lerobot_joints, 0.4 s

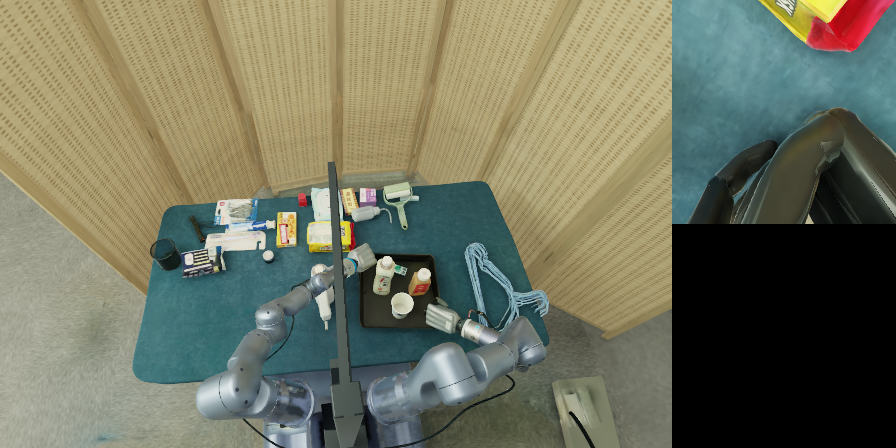R joints 17 -87 -7 -42 -126 77 -44, 309 -356 16, 41 -17 -90, 36 93 -1, 3, tips -7 100 112, -23 111 142, -25 78 87, -35 84 69, -49 88 54. L joints -84 -129 -69 -24 59 -6 92, 488 -96 16, 15 5 -99, 56 -83 4, 10, tips -13 88 122, 0 102 155, 12 71 98, 28 78 86, 43 81 74. Camera -142 5 1336, 53 -1 -85, -6 -100 -2
{"right_j1.pos": 17.4, "right_j2.pos": -86.6, "right_j3.pos": -7.3, "right_j4.pos": -42.1, "right_j5.pos": -126.1, "right_j6.pos": 77.4, "right_j7.pos": -44.1, "right_grip.pos": 3, "right_thumb_x.pos": -7.3, "right_thumb_y.pos": 99.9, "right_thumb_z.pos": 112.2, "right_index_x.pos": -23.2, "right_index_y.pos": 111.2, "right_index_z.pos": 142.3, "right_middle_x.pos": -25.2, "right_middle_y.pos": 78.4, "right_middle_z.pos": 86.7, "right_ring_x.pos": -35.3, "right_ring_y.pos": 84.0, "right_ring_z.pos": 68.8, "right_little_x.pos": -48.7, "right_little_y.pos": 87.8, "right_little_z.pos": 54.2, "left_j1.pos": -84.1, "left_j2.pos": -129.4, "left_j3.pos": -68.9, "left_j4.pos": -24.1, "left_j5.pos": 59.2, "left_j6.pos": -6.2, "left_j7.pos": 92.3, "left_grip.pos": 11, "left_thumb_x.pos": -12.7, "left_thumb_y.pos": 88.1, "left_thumb_z.pos": 122.3, "left_index_x.pos": 0.0, "left_index_y.pos": 102.4, "left_index_z.pos": 154.8, "left_middle_x.pos": 12.4, "left_middle_y.pos": 70.8, "left_middle_z.pos": 98.5, "left_ring_x.pos": 28.3, "left_ring_y.pos": 77.8, "left_ring_z.pos": 85.8, "left_little_x.pos": 42.7, "left_little_y.pos": 81.2, "left_little_z.pos": 73.9}

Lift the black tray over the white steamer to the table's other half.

{"right_j1.pos": 17.9, "right_j2.pos": -81.0, "right_j3.pos": -7.1, "right_j4.pos": -50.7, "right_j5.pos": -125.6, "right_j6.pos": 75.4, "right_j7.pos": -46.6, "right_grip.pos": 0, "right_thumb_x.pos": -7.5, "right_thumb_y.pos": 99.8, "right_thumb_z.pos": 112.9, "right_index_x.pos": -23.2, "right_index_y.pos": 111.6, "right_index_z.pos": 142.5, "right_middle_x.pos": -25.2, "right_middle_y.pos": 78.4, "right_middle_z.pos": 86.7, "right_ring_x.pos": -35.3, "right_ring_y.pos": 84.0, "right_ring_z.pos": 68.8, "right_little_x.pos": -48.7, "right_little_y.pos": 87.8, "right_little_z.pos": 54.2, "left_j1.pos": -86.1, "left_j2.pos": -119.8, "left_j3.pos": -39.8, "left_j4.pos": -34.5, "left_j5.pos": 49.8, "left_j6.pos": 3.2, "left_j7.pos": 70.7, "left_grip.pos": 0, "left_thumb_x.pos": -12.7, "left_thumb_y.pos": 88.1, "left_thumb_z.pos": 122.3, "left_index_x.pos": 0.0, "left_index_y.pos": 102.4, "left_index_z.pos": 154.8, "left_middle_x.pos": 12.4, "left_middle_y.pos": 70.8, "left_middle_z.pos": 98.5, "left_ring_x.pos": 28.3, "left_ring_y.pos": 77.8, "left_ring_z.pos": 85.8, "left_little_x.pos": 42.7, "left_little_y.pos": 81.2, "left_little_z.pos": 73.9}
